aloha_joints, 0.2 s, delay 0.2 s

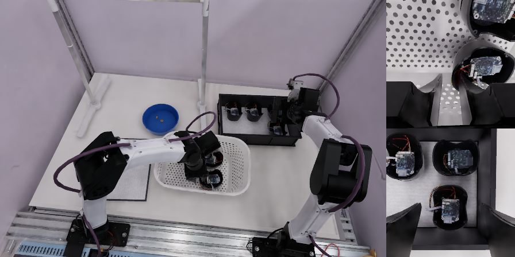R joints -5 106 73 -9 -6 -7, 489 -333 118, 75 4 -66, 7 -100 2, 78. L joints -54 109 75 -44 -5 -62, 214 -10 55, 21 -14 -97, 14 -97 17, 22. Camera -128 1 874, 56 3 -83, 9 -100 3
[-0.937, 1.894, 1.310, -0.765, -0.095, -1.080, 0.25, -0.089, 1.846, 1.274, -0.149, -0.112, -0.116, 0.90]

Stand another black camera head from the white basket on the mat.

[-0.934, 1.906, 1.310, -0.737, -0.097, -1.067, 0.24, -0.073, 1.636, 1.261, -0.393, -0.017, 0.001, 0.89]
